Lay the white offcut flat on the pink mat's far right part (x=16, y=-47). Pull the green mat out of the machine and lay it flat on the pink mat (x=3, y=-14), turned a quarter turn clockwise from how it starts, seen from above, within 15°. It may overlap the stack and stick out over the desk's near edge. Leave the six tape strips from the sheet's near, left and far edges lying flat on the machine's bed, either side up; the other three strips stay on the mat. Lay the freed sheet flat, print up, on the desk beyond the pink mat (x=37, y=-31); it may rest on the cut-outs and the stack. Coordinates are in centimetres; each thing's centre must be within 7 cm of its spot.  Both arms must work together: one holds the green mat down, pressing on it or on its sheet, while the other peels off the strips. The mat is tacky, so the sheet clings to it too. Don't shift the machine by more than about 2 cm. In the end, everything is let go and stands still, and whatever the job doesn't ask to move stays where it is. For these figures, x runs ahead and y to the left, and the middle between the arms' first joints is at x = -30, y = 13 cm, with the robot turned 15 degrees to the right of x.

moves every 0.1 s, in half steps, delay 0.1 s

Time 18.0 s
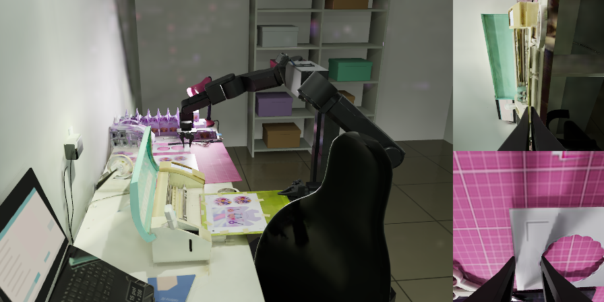C520 R444703810499600502401499485029e501608804 L550695647400500492500600500002e652648631

R499504472496494500500
R499504474498494500500
R498504476
R496502476
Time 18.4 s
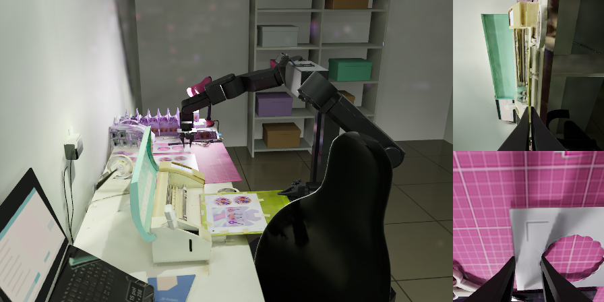C520 R445703810499600502401499485029e501609804 L550695647400500492500600500002e652648631

R498500482
R499498492
hold
hold
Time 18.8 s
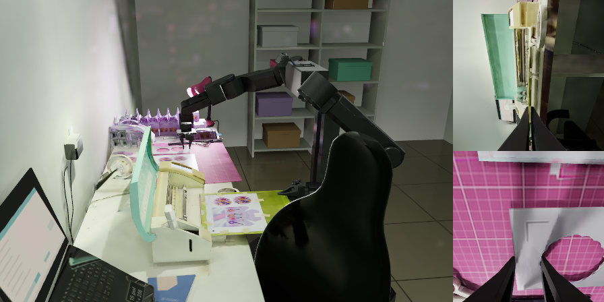C520 R444703807499600501402499483029e501609804 L550695647400500492500600500002e652648631

hold
R500500502500502500521 L500472500
R500500502500500500521 L500442500498502502499
R500488502500500500513 L500416502498506504499
